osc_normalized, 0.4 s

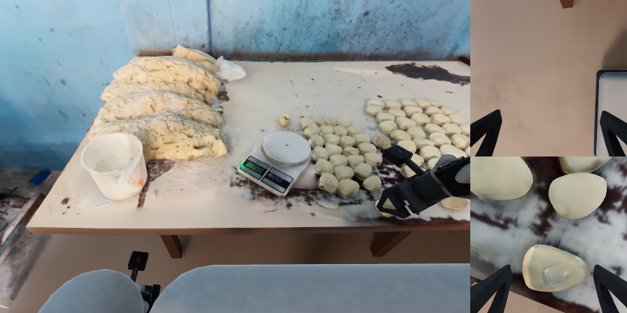R 375 -329 31, 29 14 -95, 42 -91 0, 74. L 238 339 -227, 32 22 -92, -2 -97 -24, 89. Base. Camera 62 60 515, 70 -1 -72, -1 -100 0

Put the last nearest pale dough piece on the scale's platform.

[0.002, 0.005, -0.069, -0.005, -0.003, -0.001, -0.34, 0.000, 0.000, 0.000, 0.000, 0.000, 0.000, -0.99, 0.000, 0.000, 0.000]
